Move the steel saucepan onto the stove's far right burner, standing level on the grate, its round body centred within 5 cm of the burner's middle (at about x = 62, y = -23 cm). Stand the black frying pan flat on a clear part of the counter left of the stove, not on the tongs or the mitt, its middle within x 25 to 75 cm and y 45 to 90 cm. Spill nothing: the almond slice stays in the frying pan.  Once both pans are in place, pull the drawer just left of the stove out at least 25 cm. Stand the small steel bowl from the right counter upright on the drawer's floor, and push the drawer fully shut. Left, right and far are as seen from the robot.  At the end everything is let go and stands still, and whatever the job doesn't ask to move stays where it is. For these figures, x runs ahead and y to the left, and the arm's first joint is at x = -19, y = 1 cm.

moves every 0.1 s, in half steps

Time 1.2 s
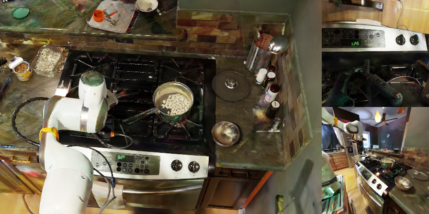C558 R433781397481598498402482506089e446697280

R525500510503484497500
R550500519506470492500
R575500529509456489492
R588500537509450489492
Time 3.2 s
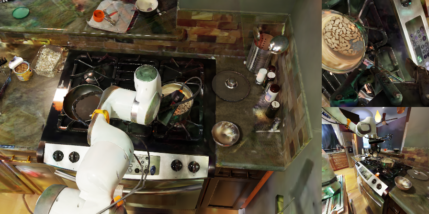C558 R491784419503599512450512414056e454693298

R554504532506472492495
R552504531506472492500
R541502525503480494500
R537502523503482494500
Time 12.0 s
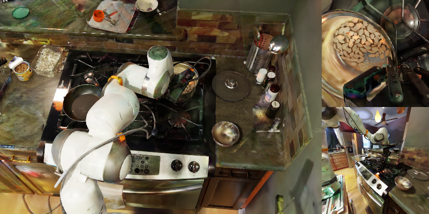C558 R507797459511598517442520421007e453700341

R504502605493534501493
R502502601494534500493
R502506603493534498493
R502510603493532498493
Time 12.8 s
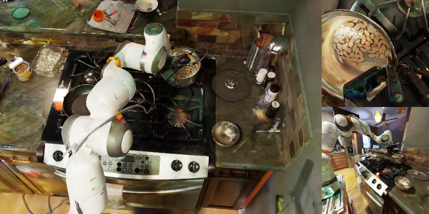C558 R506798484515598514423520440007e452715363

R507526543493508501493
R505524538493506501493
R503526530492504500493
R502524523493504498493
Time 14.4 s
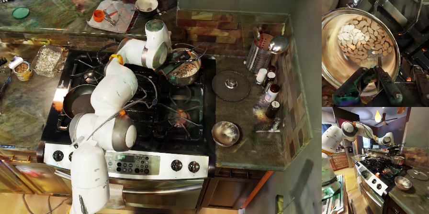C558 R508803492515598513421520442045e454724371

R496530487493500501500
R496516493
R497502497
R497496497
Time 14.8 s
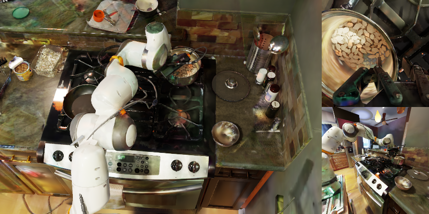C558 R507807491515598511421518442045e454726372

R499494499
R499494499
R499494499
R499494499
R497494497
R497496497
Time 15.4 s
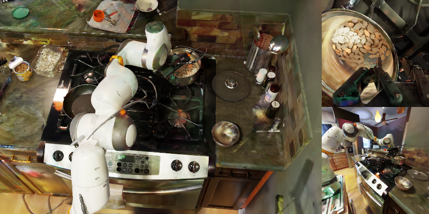C558 R507806491515598511421519442045e454725372

R497496497
hold
hold
hold
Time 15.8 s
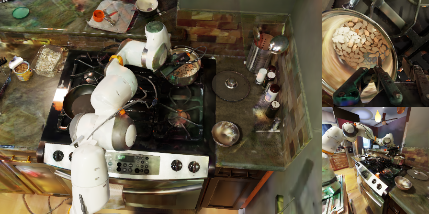C558 R507806491515598511421518442045e454725371

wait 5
R493460493
R486418488
R456400481494500508500
R427398477489502515500
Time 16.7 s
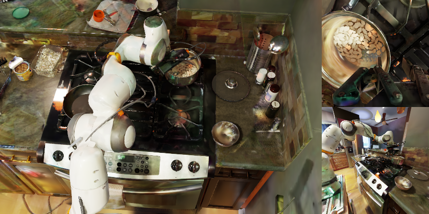C558 R505799489513599510421516442045e453722369

R410430479486502521500
R403464486486504523500
R410488490486504523500
R413504493486506523500
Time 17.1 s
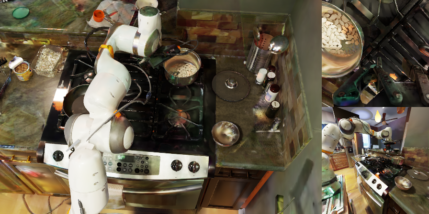C558 R490789484501600502420502440045e452720367

R415508493486506523500
R421510496486506523500
R422514498486506521500
R422520501486508521500
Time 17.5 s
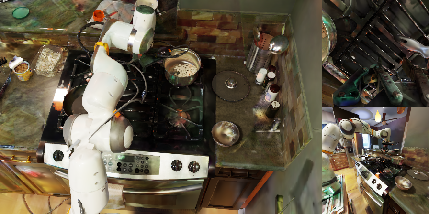C558 R473790479486599493421484441045e451720367

R426524502488508519500
R425530504488508519500
R425532501486508521500
R428532501486506521500
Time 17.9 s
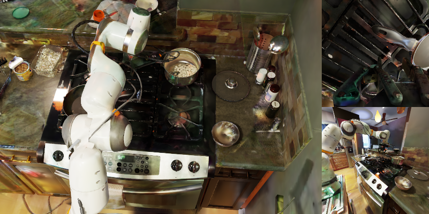C558 R459793476475596486423471443045e450721368

R428534501488506519500
R435534503489508518500
R443532503489508515500
R455528501491508514500
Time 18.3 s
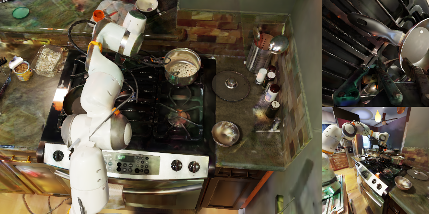C558 R447796475466592481426461446045e450723370

R474522504494508508500
R483520505495506507500
R486518505494506505500
R486518505494506505500
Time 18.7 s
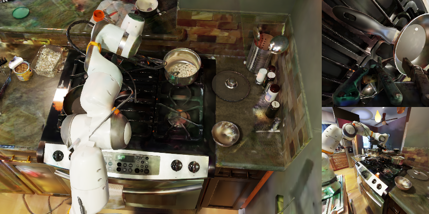C558 R442798473462590479427457447045e449723370

R487518506494508505500
R488520508496508504500
R491518508496508504500
R491518508496506504500
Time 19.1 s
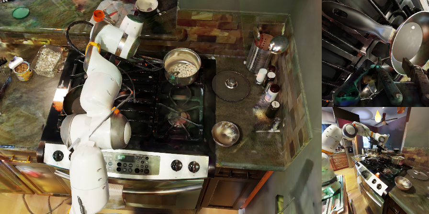C558 R439799473460589477428454448045e449723370

R492518510496506504500
R498516510497506503500
R504514510499506501500
R508512512497506500500
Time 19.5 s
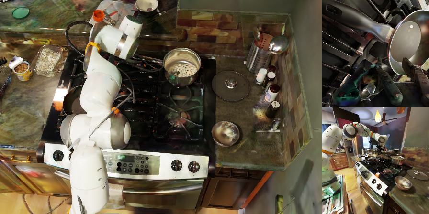C558 R437800472458588476429452448045e449724371

R509512513497506500500
R509512513499506501500
R509512513500508500500
R509510513500506500500
R506506516
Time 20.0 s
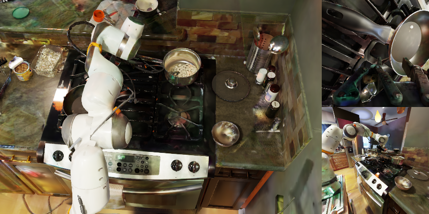C558 R438801472457587476428451450045e450724371

R502504514
R501502513
R500500508
R500500506
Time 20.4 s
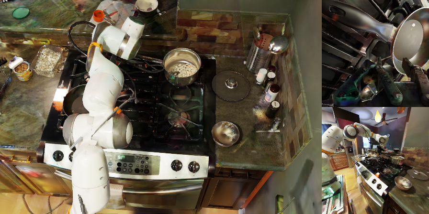C558 R438801473457587477428452451045e450725372

hold
hold
hold
hold
R481522488500492500489
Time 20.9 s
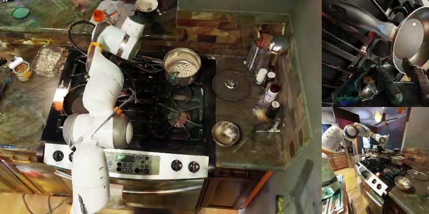C558 R438801474457588477428452450045e450725372

R461542478501486501489
R450558472503480500492
R453570467503482500500
R461574463501486499500
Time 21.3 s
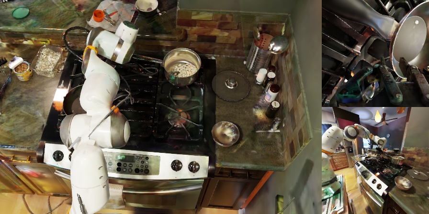C558 R431807473457587476431451447034e448725372

R478562464501490499500
R487550465501492499500
R497528470501492499466
R503510476501492499466
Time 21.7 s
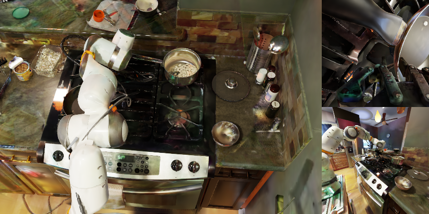C558 R427817471458587475431451446031e446725372

R504498480503494497470
R505496482503494497479
R505496482503494497488
R507500480501494499495
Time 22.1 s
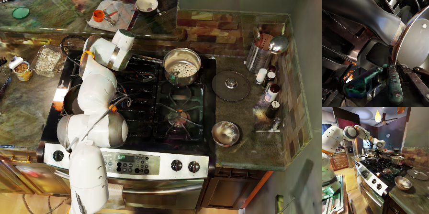C558 R427817470458587475432451446006e446725372

R507500480501494499495
R505500482500496497495
R503500486
R503500492
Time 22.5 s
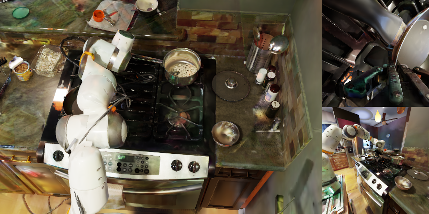C558 R427817468458587474433452444005e446723370

R503500497
R504500502
R504460504
R504420504
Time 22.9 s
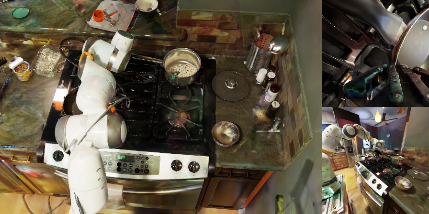C558 R428816468460588474432452444005e445722369

R501420504
R497432503
R494454500
R492470500494502503495
